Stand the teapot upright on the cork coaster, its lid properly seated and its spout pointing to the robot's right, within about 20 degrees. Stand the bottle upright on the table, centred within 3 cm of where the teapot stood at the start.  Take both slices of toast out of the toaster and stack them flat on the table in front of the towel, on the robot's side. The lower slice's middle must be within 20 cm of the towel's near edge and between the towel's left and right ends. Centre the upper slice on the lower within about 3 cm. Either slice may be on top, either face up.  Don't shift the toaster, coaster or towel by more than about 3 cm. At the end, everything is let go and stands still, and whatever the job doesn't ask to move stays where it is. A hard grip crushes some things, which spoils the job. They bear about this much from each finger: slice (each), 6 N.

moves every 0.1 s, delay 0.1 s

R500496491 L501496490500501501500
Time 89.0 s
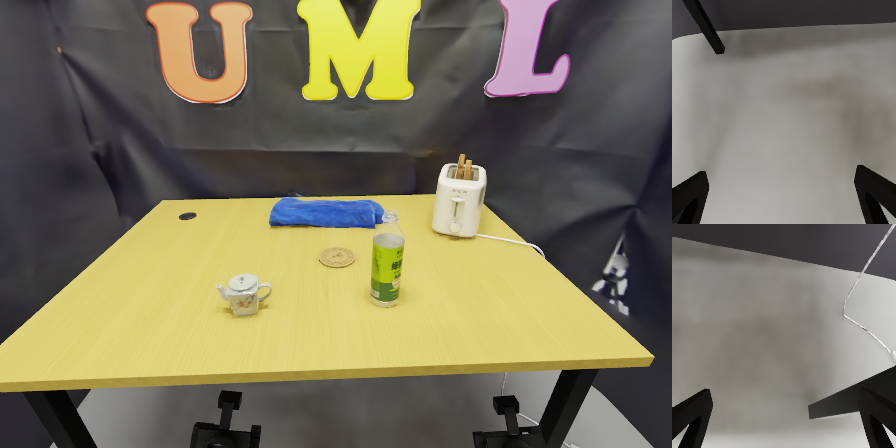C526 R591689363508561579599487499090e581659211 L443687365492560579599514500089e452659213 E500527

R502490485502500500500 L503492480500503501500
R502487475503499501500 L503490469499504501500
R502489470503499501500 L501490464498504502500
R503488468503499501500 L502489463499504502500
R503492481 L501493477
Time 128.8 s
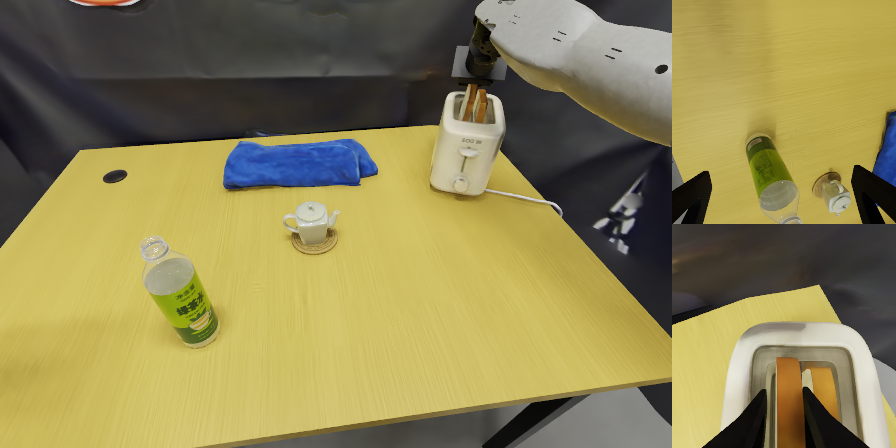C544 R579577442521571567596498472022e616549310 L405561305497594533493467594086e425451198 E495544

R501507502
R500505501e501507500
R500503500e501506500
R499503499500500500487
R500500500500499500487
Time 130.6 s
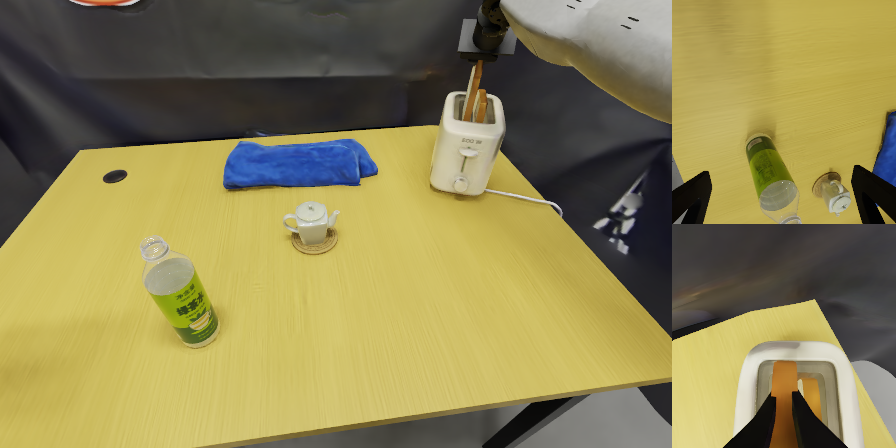C544 R579563443521571568596498472009e615544310 L405561305497594533493467594086e425451198 E495544

R499458501
R499466501
R498481500
R499492500
R499498500
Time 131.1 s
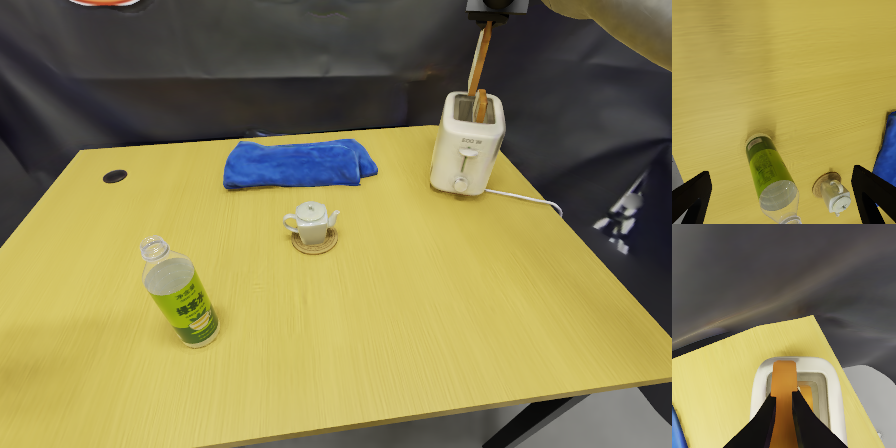C544 R579547443520570569596499472009e612534310 L405561305497594533493467594086e425451198 E495544

hold
hold
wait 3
R497499497501497499500
R494499493503494497500
R489499488506489494500
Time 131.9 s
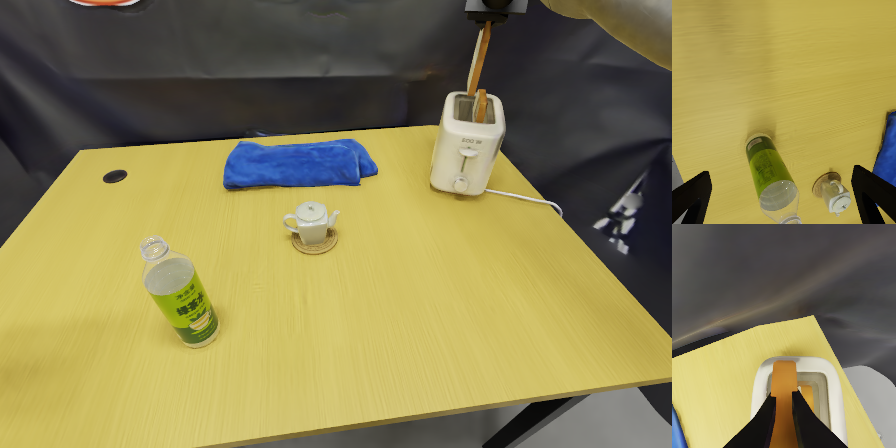C544 R577548442520569570597498474009e614534310 L405561305497594533493467594086e425451198 E495544

R491499485508487492500
R491499482509487492500e532508485
R490496481510486492500e530507485
R487497482509485492500
R488501482509486492500
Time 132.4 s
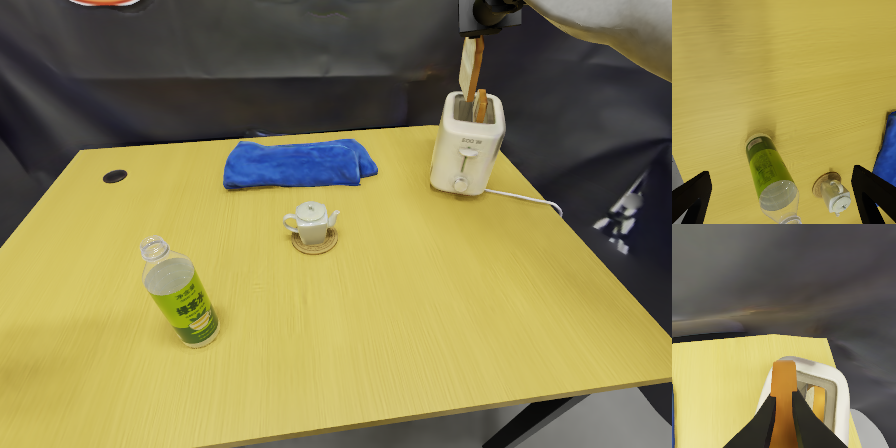C544 R569548435510556582599486498009e626537304 L405561305497594533493467594086e425451198 E495544

R488499482509486492500
R487496481509486492500
R488493481510486492500e520511487
R486493481510485492500e519514487
R487499481509486492500
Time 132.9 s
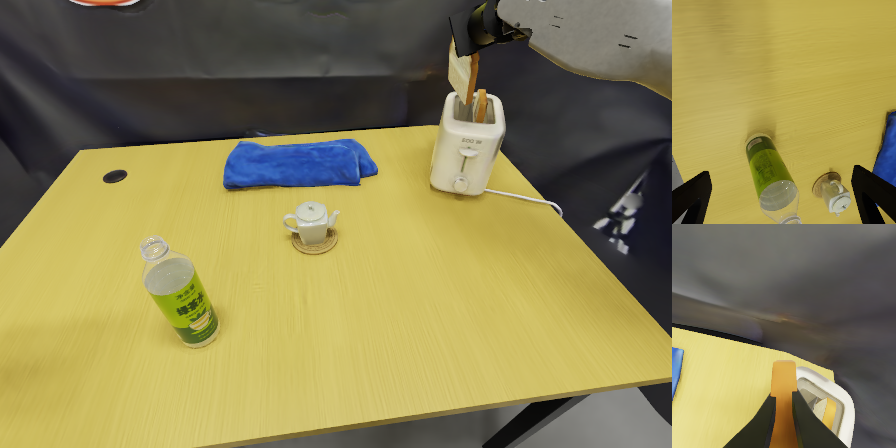C544 R560546426494540591593469520009e636539297 L405561305497594533493467594086e425451198 E495544

R488510482508486491500
R487507481508486492500
R487498481509486492500e514513489
R486497481510486492500e513516489
R486501481510486492500
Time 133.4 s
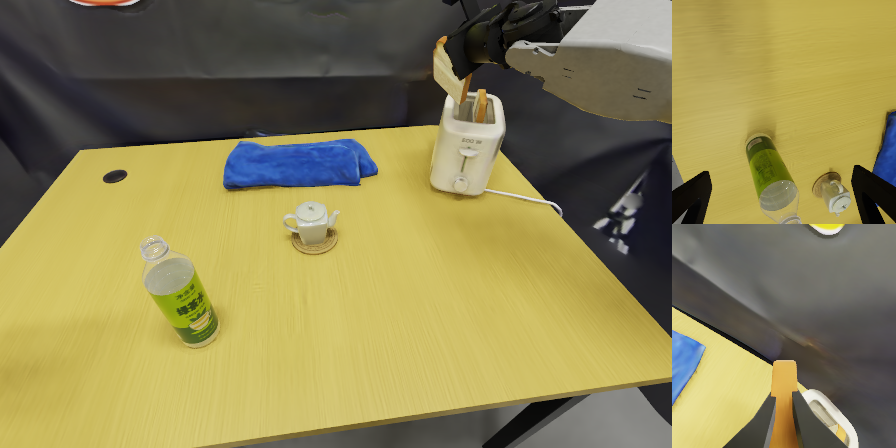C544 R553549418477530593581452535009e642543292 L405561305497594533493467594086e425451198 E495544

R486518481507485491500
R486517481507486491500
R486512481509486492500e510517491
R484511480510485492500e509520492
R484521480510484492500
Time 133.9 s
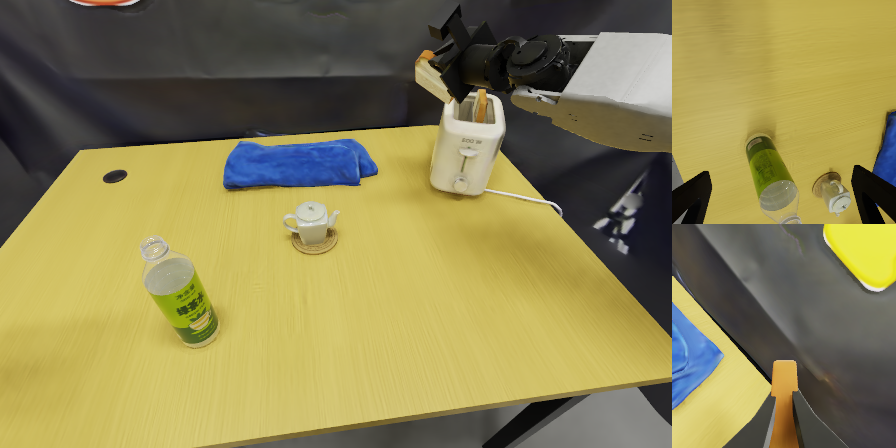C544 R543551408455518588560433544009e648547288 L405561305497594533493467594086e425451198 E495544

R486537479506485491500
R486536481506487491500
R484526481509487492500e503521495
R489514487506491495500e502520496
R490519487506490496500e502520496
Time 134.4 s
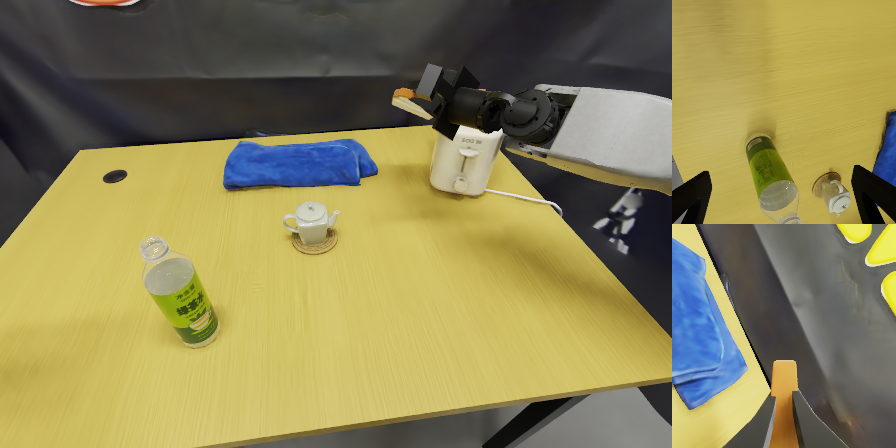C544 R534564399438515577537420546009e650555285 L405561305497594533493467594086e425451198 E495544

R489535484505489494500
R491536486503491494500
R491529487505491494500
R488523486507490494500e499516498
R489520488506491495500e498517499
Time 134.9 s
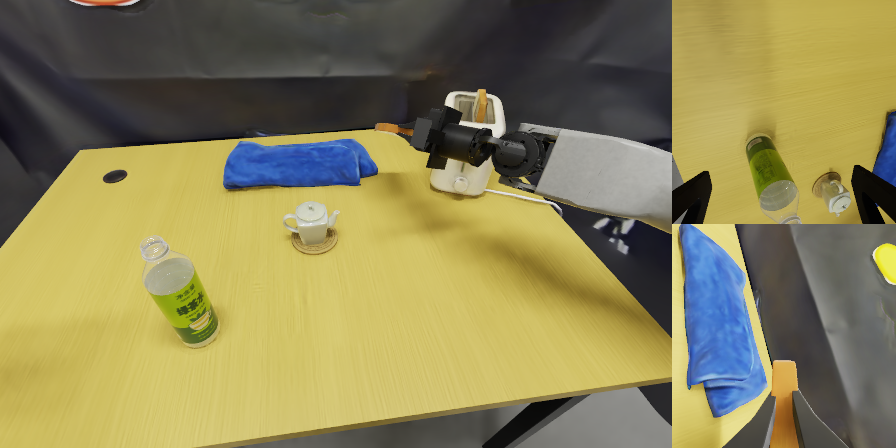C544 R529578392426515566520412543009e650562284 L405561305497594533493467594086e425451198 E495544

R489528487505490495500
R487538484505489493500
R487531486505491494500
R487525487505491495500e495515501
R486524487507489495500e494518502
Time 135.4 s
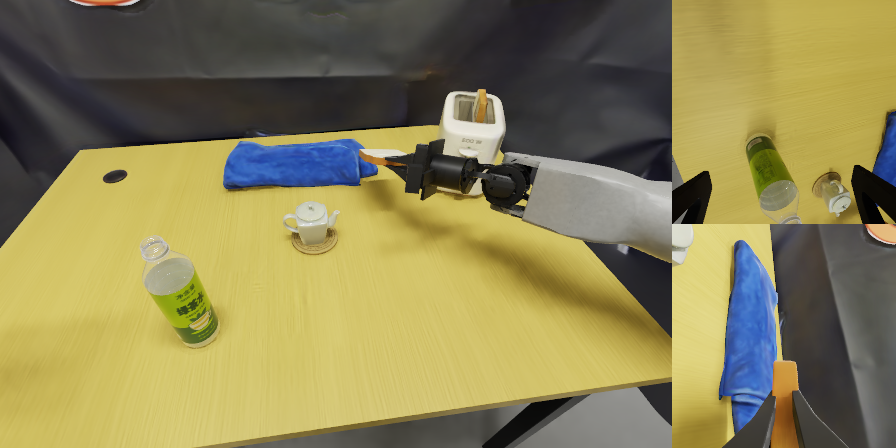C544 R523591385417517554504407536009e649567284 L405561305497594533493467594086e425451198 E495544

R488525487505490495500
R490535488503492495500
R491531490504493496500
R492525493503495497500
R494515495502497498500e496514499
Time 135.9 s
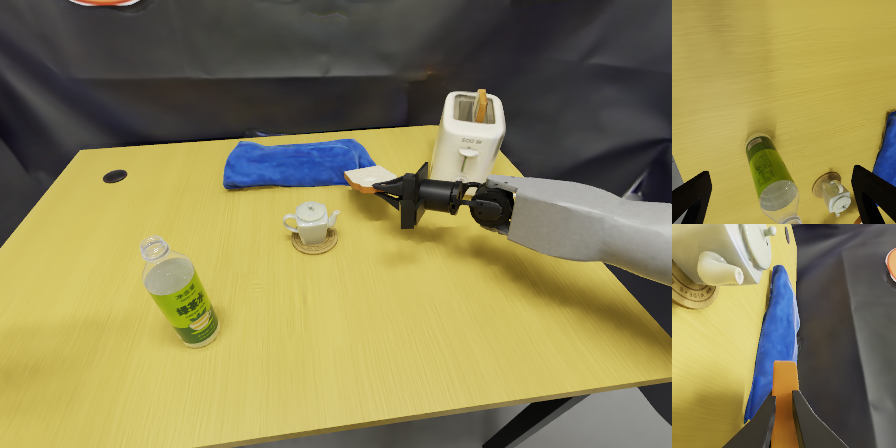C544 R518605380412520542491404526009e646574285 L405561305497594533493467594086e425451198 E495544

R497511498e497515497
R500515498
R501520497
R500515497
R499505499
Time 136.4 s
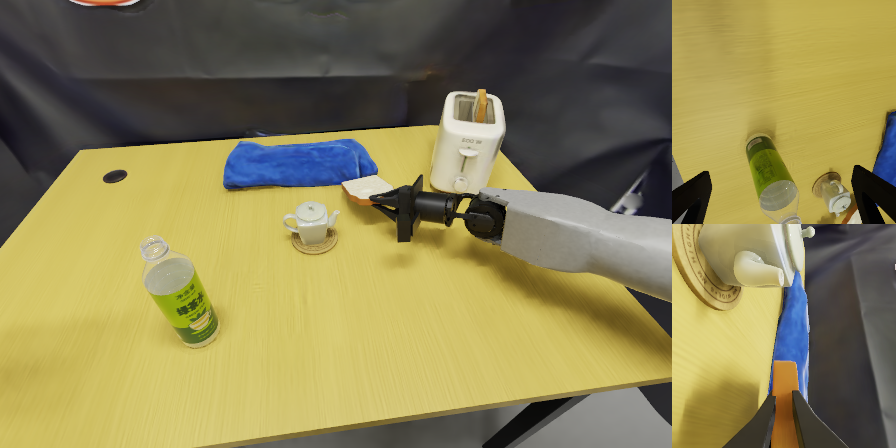C544 R517611379411520541490404525009e645578285 L405561305497594533493467594086e425451198 E495544

R499502500
R499503500
R499506500
R499507499
R499507498
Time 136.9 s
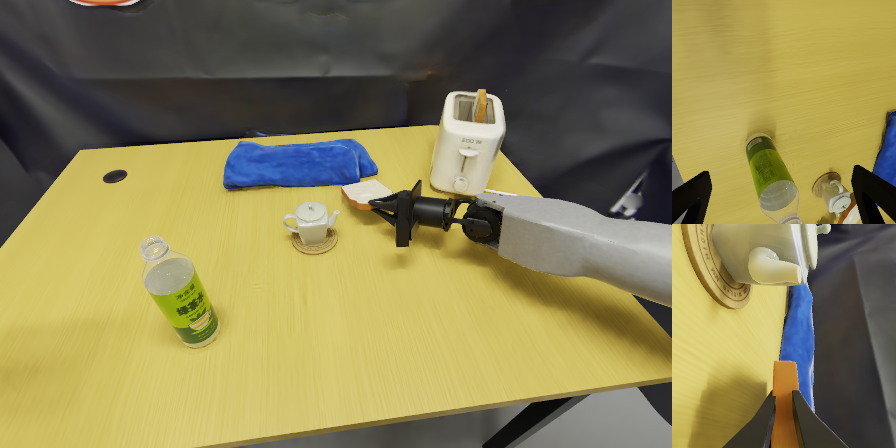C544 R517614380411520541490404525009e644580285 L405561305497594533493467594086e425451198 E495544

R500503498
hold
Re500504498
Re500504498
R500502499
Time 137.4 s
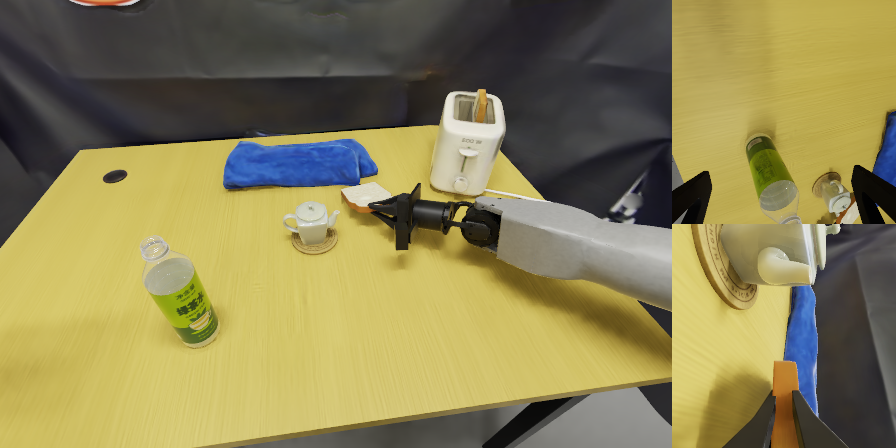C544 R517615379411519541490404524009e644581285 L405561305497594533493467594086e425451198 E495544

hold
hold
R500498500
hold
hold
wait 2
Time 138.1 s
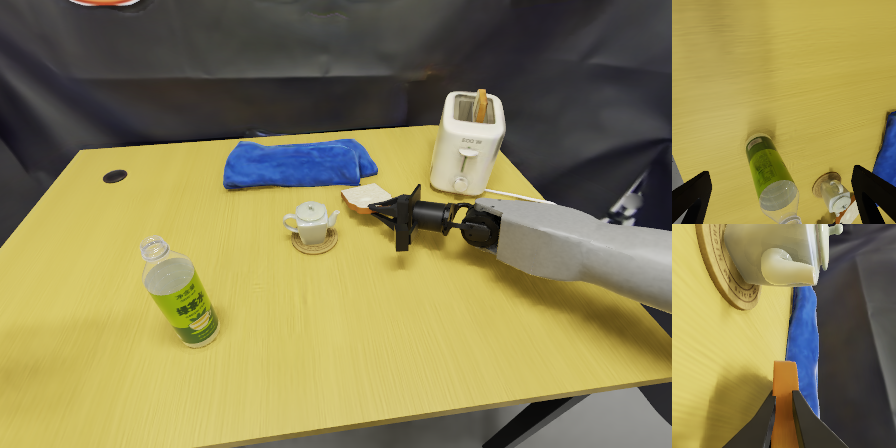C544 R517616379411519541490404525009e644581285 L405561305497594533493467594086e425451198 E495544

R500498501
R500498500500500500531
R500499500500500500531
R500499500500500500518
hold
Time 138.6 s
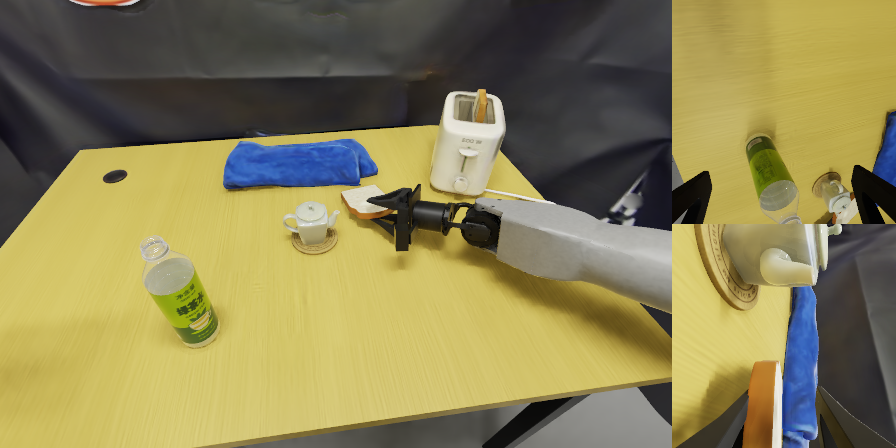C544 R517615379411519541490404525039e644581285 L405561305497594533493467594086e425451198 E495544

hold
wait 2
R501500499499499497500
R503502498498499493500
R506503496498499488500
R508500496498499485500
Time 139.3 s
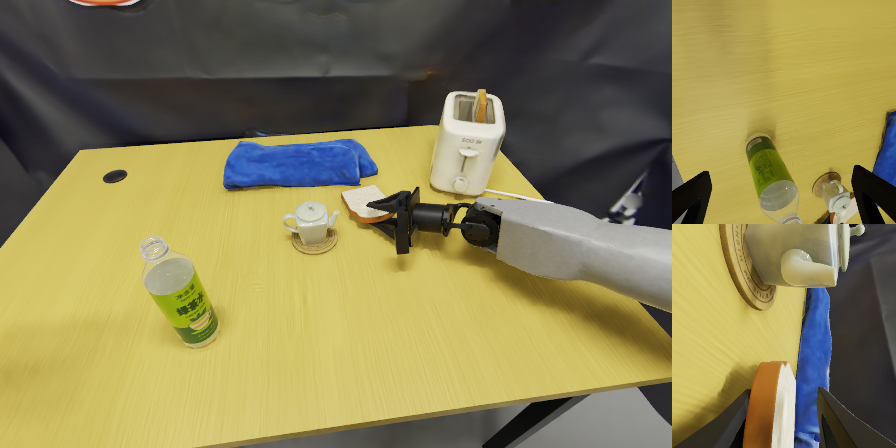C544 R517619378412527539483405527040e644581285 L405561305497594533493467594086e425451198 E495544

R513497494498499488500
R517493493499500492500
R523492487500501497500
R528491483499502500500e523496475
R521482489496509504500e519498478
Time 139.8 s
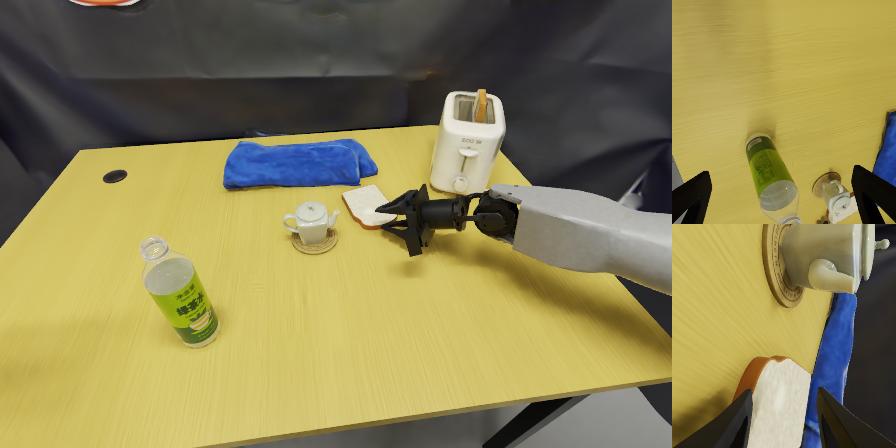C544 R523617373416541537468410529040e649575282 L405561305497594533493467594086e425451198 E495544

R511475497493515507500
R504471499493516508500
R500467498493515509500
R504470502493515509500
R509474506493516509500
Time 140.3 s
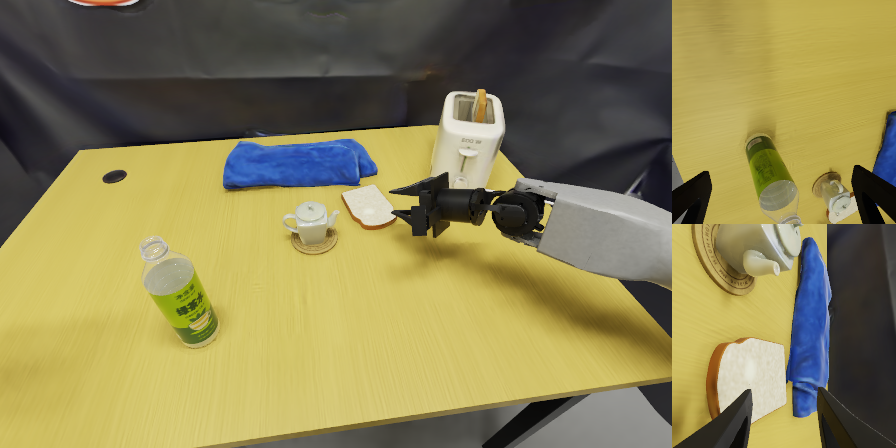C544 R524602373423535553490411545040e651573276 L401560307498594533494467594086e421450199 E495544

R512479510493516509500
R514481513493516509500
R515483514492516509500
R515483514492516509500
R515483515493516508500e498507500
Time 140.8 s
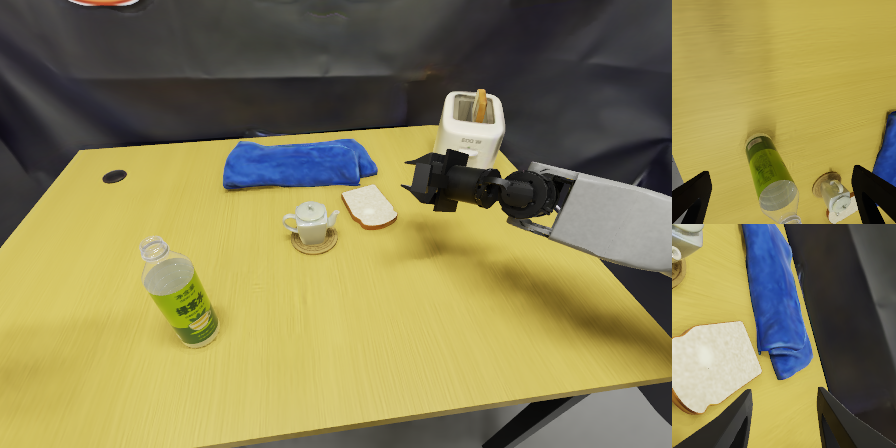C544 R530591380436531570520418554040e652573275 L401560307498594533494467594086e421450199 E495544

R514484514493516508500e496508501
R514487514492516509500
R510490512491514509500
R511486513492515509500
R512482515493515509500
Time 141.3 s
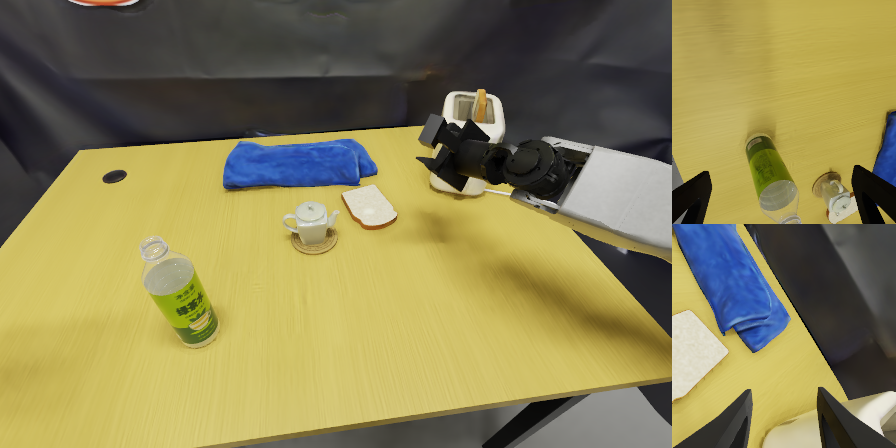C544 R538583387452532581545430555040e650575276 L401560307498594533494467594086e421450199 E495544

R511483515493515509500
R512486515492516509500
R511487515492515509500
R510486515492515509500
R512488516492515509500
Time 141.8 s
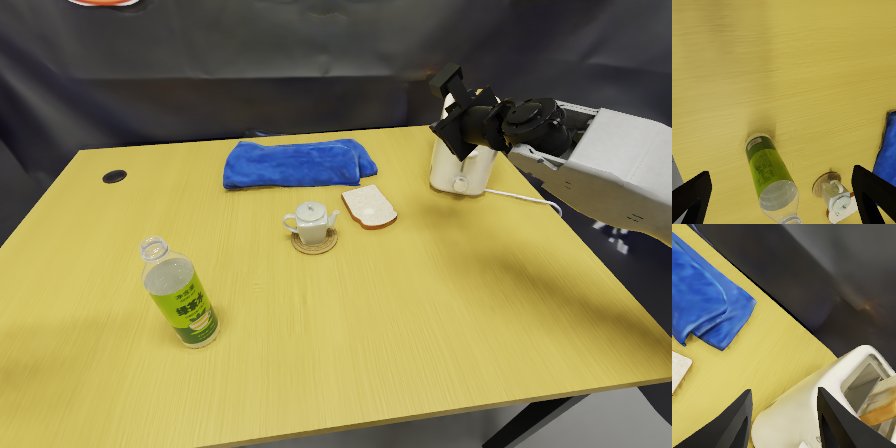C544 R546572395473536589573447544040e644578282 L401560307498594533494467594086e421450199 E495544

R511490516492515509500e486496516
R512494517492515509500e487492516
R515490519492515509500
R518482523494516510500
R516490522493515509500e483493517
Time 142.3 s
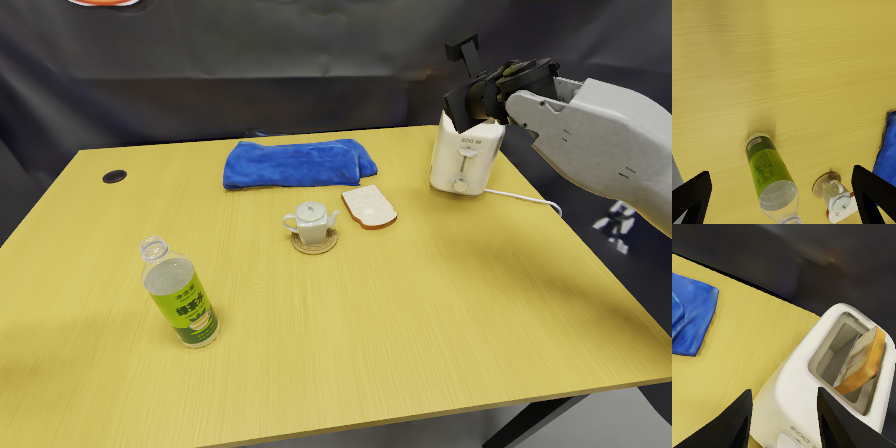C544 R556567404492545589591466525040e637579289 L401560307498594533494467594086e421450199 E495544

R515501522492515509500e486488516
R517502523492515509500
R521494526494516509500
R520496527494516510500e512411510
R526498529493518511500e512393509
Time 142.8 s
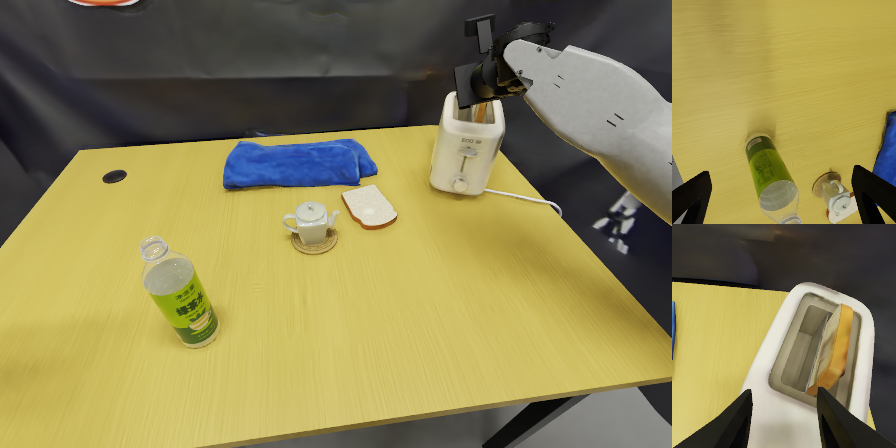C544 R562569414506556583598481506040e630575296 L401560307498594533494467594086e421450199 E495544

R541494536492524512500e507390509
R549492537493525512500e504398507
R554490538493527512500e499402507
R556490537493528512500e495409507
R556488536493527511500e492418507
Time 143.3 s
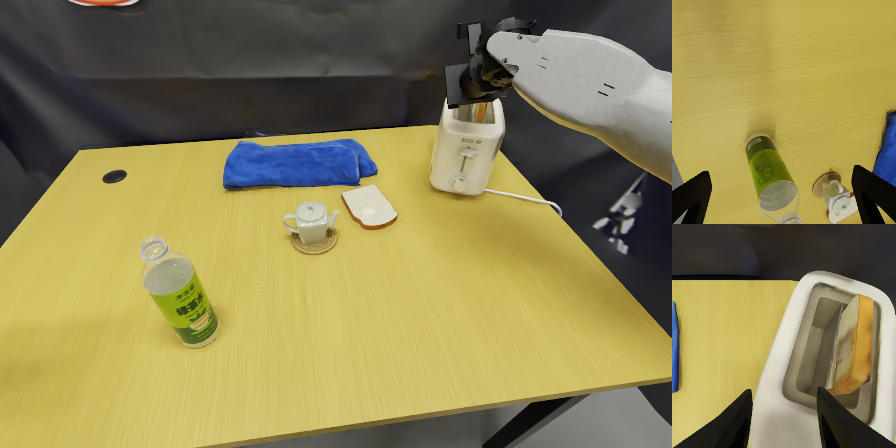C544 R562573419508562578599488499040e631559299 L401560307498594533494467594086e421450199 E495544

R554485534495526510500e490428506
R546482530496523509500e489438506
R538480524498518507500e491452504
R531479520499514506500e492463503
R521480515500510504500e493475503
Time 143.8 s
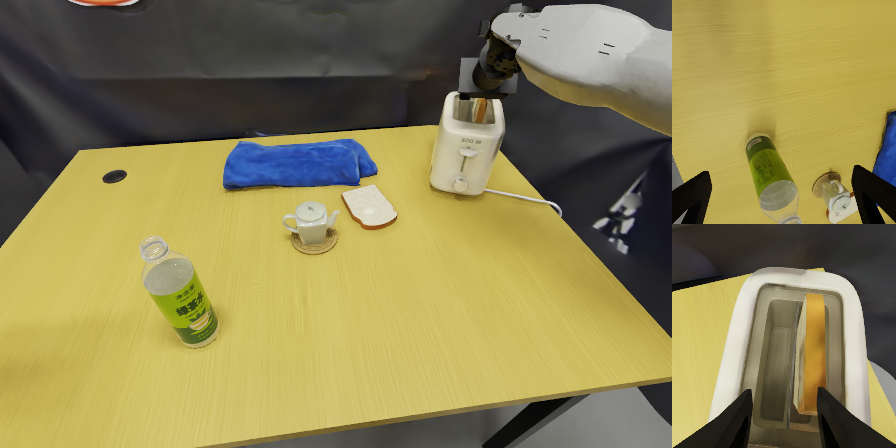C544 R575575427518570569598496478040e628543301 L401560307498594533494467594086e421450199 E495544

R509486509500505502500
R501493506500503502500
R499498504
hold
hold
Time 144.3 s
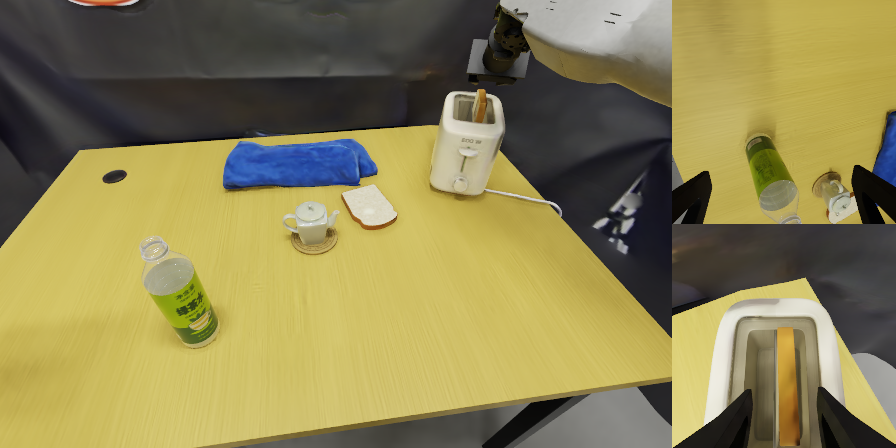C544 R579570431521570568595500470040e625536303 L401560307498594533494467594086e421450199 E495544

R502499500
hold
R504503506499500500500
R506508513499499500500
R506512517499498500500
R504518516499497500500e491527508
R502521511e493534507
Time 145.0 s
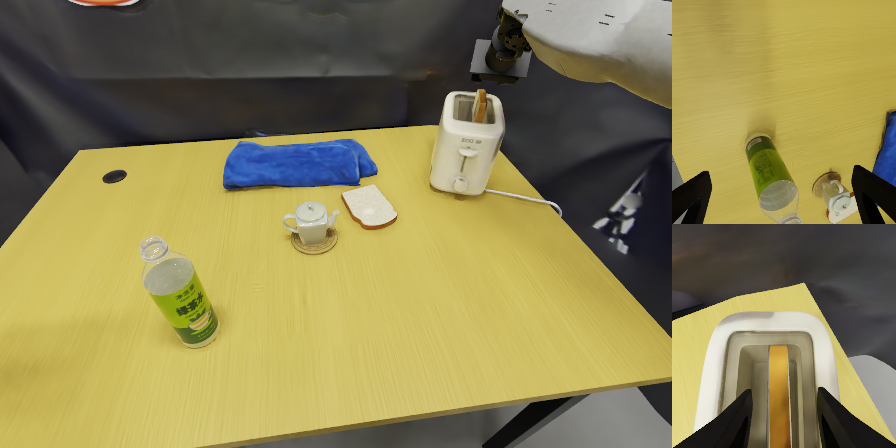C544 R582571436521570568596500471040e624538304 L401560307498594533494467594086e421450199 E495544

R501528507e494534506
R503532505497500499487
R501531503497500499487
R498513502499500500494
R498502501e499508501
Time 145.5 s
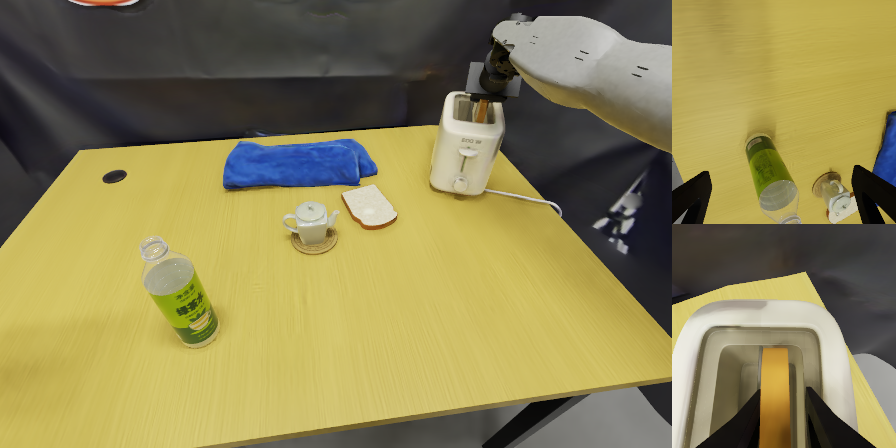C544 R583584439520572566596498472026e621549306 L401560307498594533494467594086e421450199 E495544

R498494502501500500483e499505500
R499498500501499500483
R500503499500500499492
R501502499
hold
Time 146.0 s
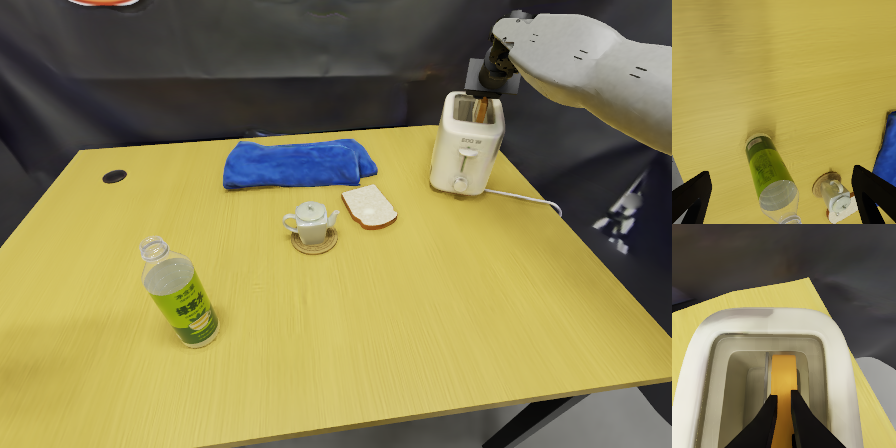C544 R583581440520571568596500472007e621550306 L401560307498594533494467594086e421450199 E495544

hold
R500491500
R500481500
R500467500
R499456501
R498442502
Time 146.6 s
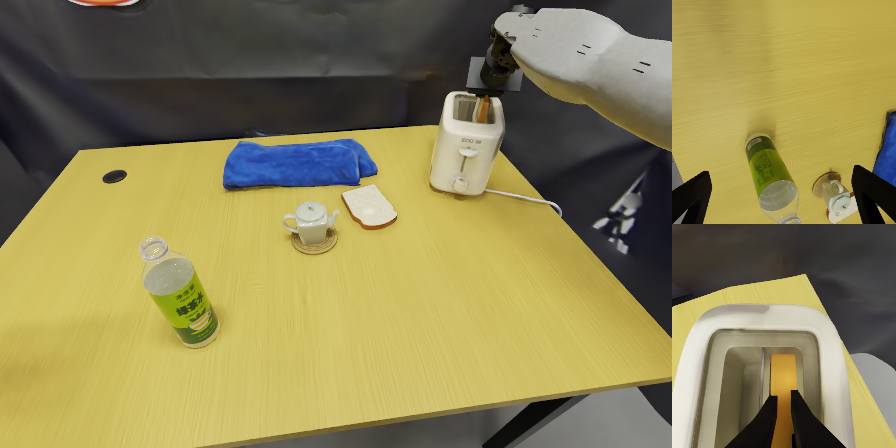C544 R583578439521572566596498472007e620549307 L401560307498594533494467594086e421450199 E495544

R497438502
R497449502e494477502
R498460502
R498476501
R499488500
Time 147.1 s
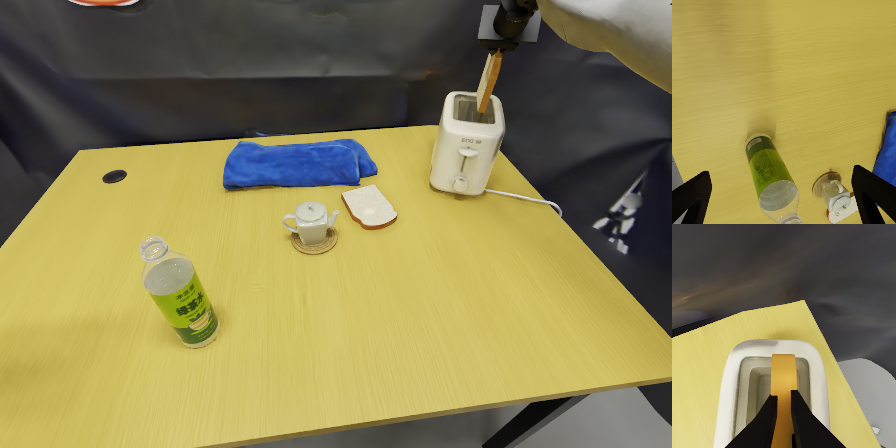C544 R583557439520571567596500472007e618540307 L401560307498594533494467594086e421450199 E495544

R499493500
R500496500
R500495500
R499495500
R499497500
R500498500
R500498500
R500498500
hold
R496499497502497499500
R493498494503494497500
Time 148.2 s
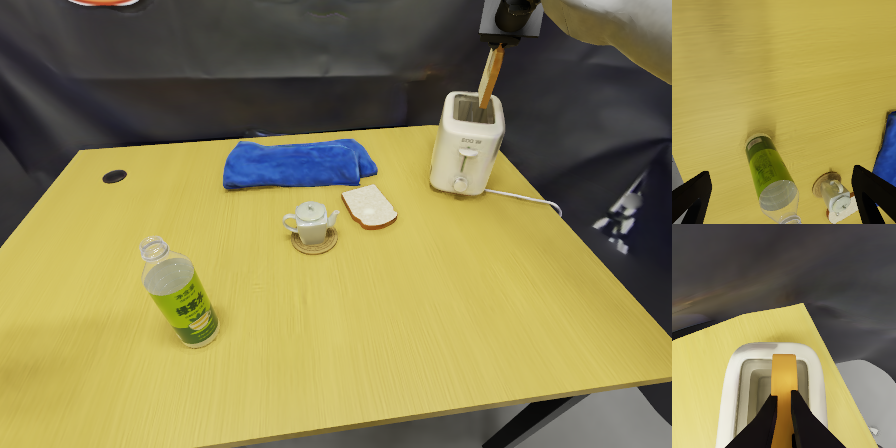C544 R583555439520571567596499472007e618538307 L401560307498594533494467594086e421450199 E495544

R487497489506489494500
R489496487508488492500
R487494484510486492500
R487492484510486492500
R486493483510486492500
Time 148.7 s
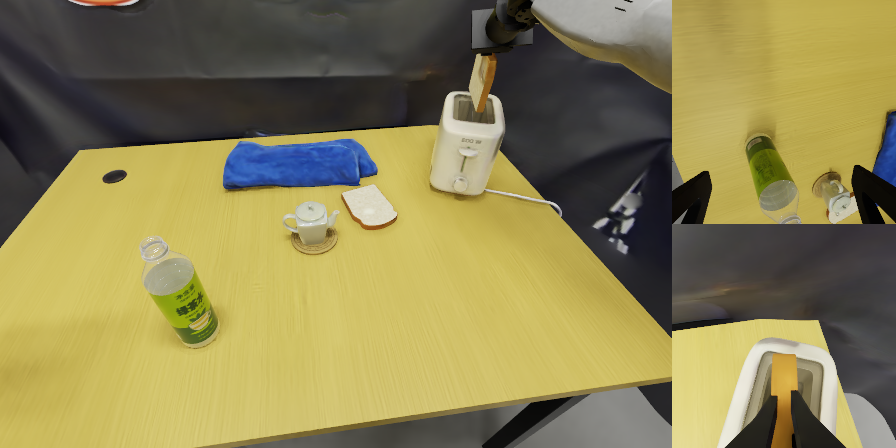C544 R574555434513560579599489493007e627539302 L401560307498594533494467594086e421450199 E495544

R486493483510486492500
R485494483509486492500
R485493483510486491500e517510488
R485492483510486491500e516513488
R485498483509486492500
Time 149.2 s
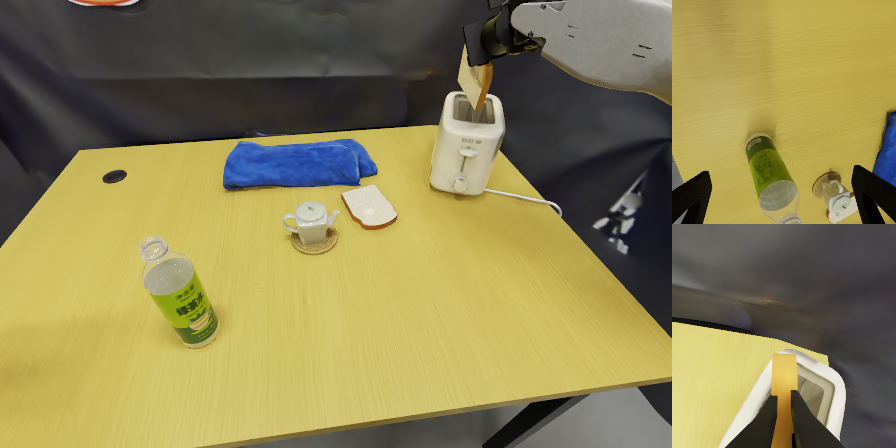C544 R565550426499543590595472515007e636541296 L401560307498594533494467594086e421450199 E495544

R486505483508486491500
R486503483508486491500
R485495483509486492500e513510489
R484492483510486492500e511513490
R484496483510486492500
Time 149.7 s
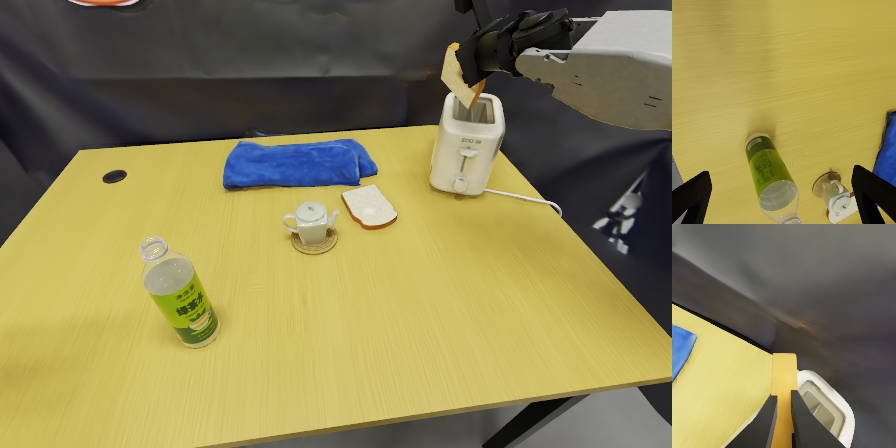C544 R556552419482533593584456532007e642544291 L401560307498594533494467594086e421450199 E495544

R484510483508486491500
R485511483508486491500
R484505483509486492500e508512492
R483506483510486492500e507516493
R482512483510485492500
